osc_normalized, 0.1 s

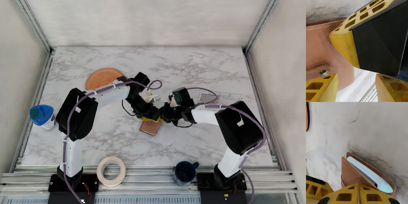R 293 -43 33, 20 70 -69, -19 -66 -73, 0. L 258 -23 61, -31 -56 -77, -37 -68 64, 40. Camera -164 -6 944, 51 -2 -86, -1 -100 1

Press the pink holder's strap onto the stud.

[0.000, 0.000, 0.000, 0.000, 0.000, 0.000, 1.00, 0.000, 0.000, 0.000, 0.000, 0.000, 0.000, 0.15]
